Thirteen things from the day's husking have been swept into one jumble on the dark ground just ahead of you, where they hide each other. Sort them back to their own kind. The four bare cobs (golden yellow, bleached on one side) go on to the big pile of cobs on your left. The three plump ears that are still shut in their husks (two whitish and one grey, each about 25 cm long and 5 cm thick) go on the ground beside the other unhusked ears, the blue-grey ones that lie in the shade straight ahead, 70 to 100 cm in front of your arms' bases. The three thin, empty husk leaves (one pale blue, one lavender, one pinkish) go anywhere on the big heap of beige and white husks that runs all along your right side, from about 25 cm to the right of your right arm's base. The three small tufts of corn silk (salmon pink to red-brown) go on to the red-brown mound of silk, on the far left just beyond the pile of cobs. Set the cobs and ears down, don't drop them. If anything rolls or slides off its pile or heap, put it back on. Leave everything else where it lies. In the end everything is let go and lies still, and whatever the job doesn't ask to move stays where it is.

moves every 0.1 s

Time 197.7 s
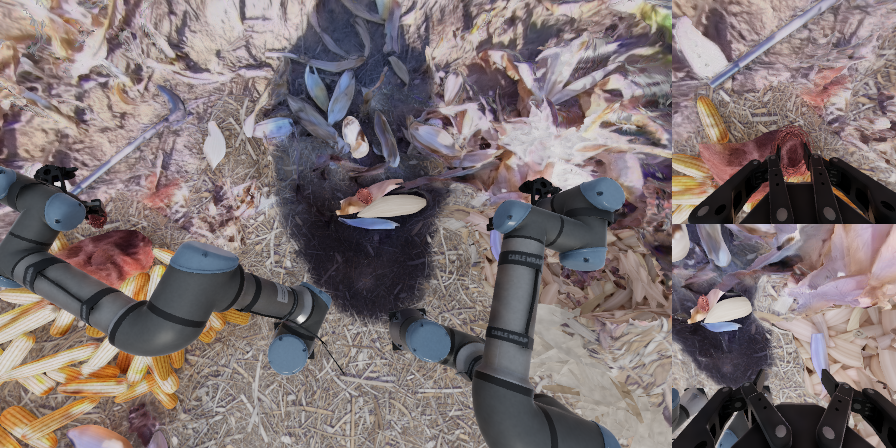C580 R636727288485598491599514491087 L323743296497600498596503526036

L422504398502486498490
L440503419501489498490
L444503416501489498490
L451503422501490498490
L458503428501491499490
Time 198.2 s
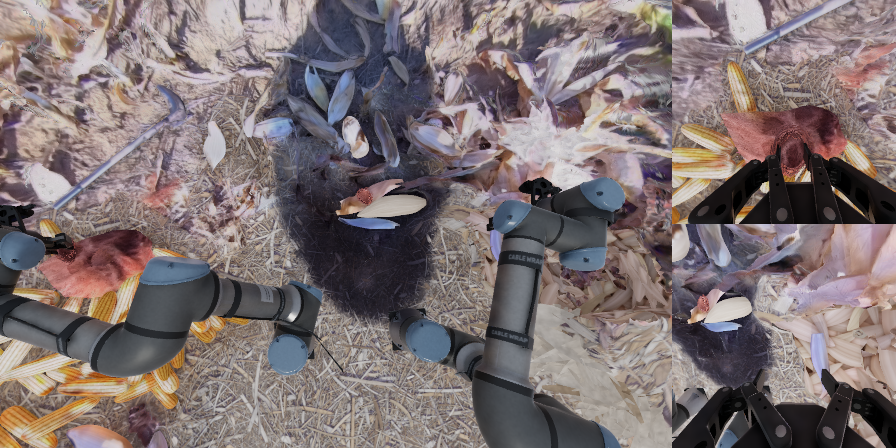C580 R636727288485598491599514491087 L304744270499600499593501538036

L467503442501492499490
L479502461501495499490
L487502477501497500490
L493501489
L497501495
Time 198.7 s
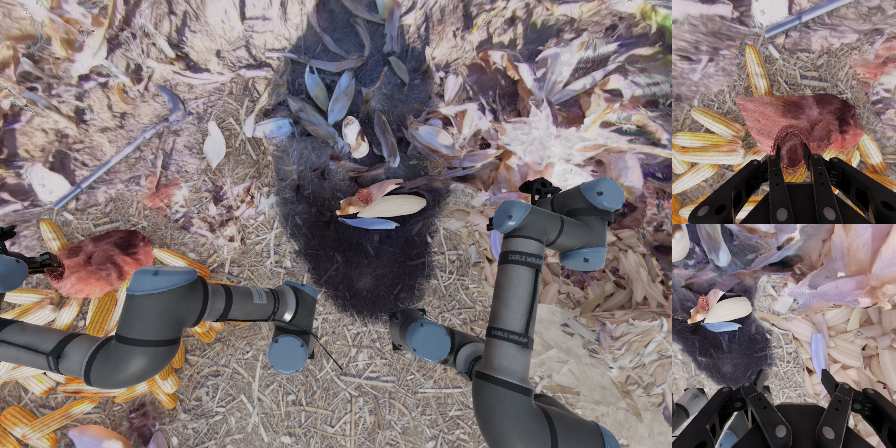C580 R636727288485598491599514491087 L298744258500600500591500542036

L498501498
hold
hold
L500507500
L500513500
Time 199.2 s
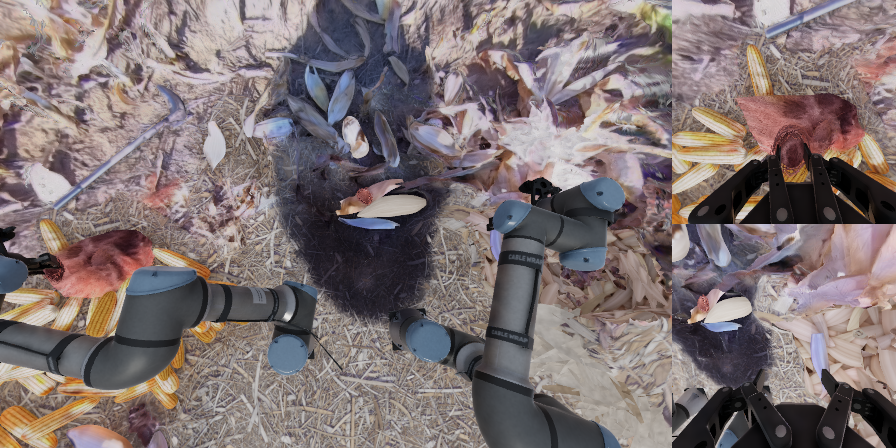C580 R636727288485598491599514491087 L297744257500600500590500543036

L500518501
L500521501
L500523501
L500524500
L501525500
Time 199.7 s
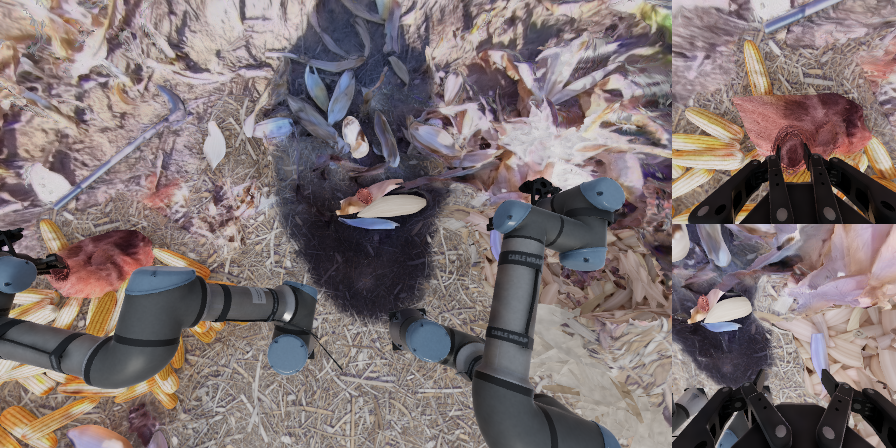C580 R636727288485598491599514491087 L297750257500600500590500543036

L501524500
L501520500
L500516501
L500513501
L500511501
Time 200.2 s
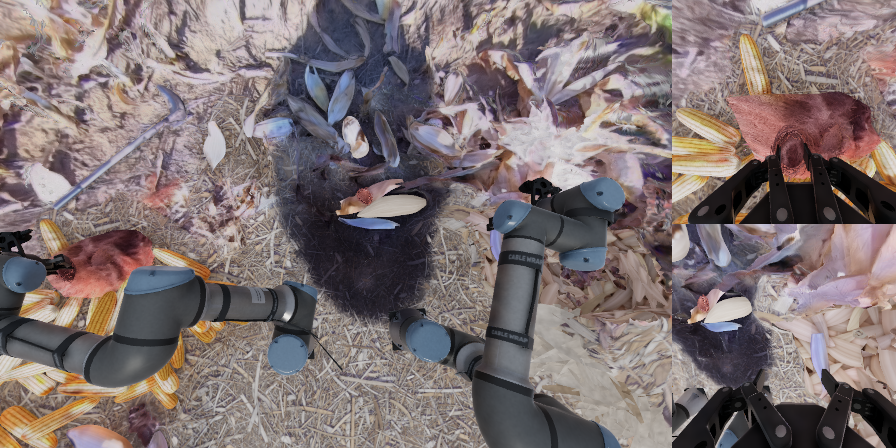C580 R636727288485598491599514491087 L297756257500600500590500543036

L500510501
L501510501
L501507500500500499522
L501505500500500499522
L501503500500500499522
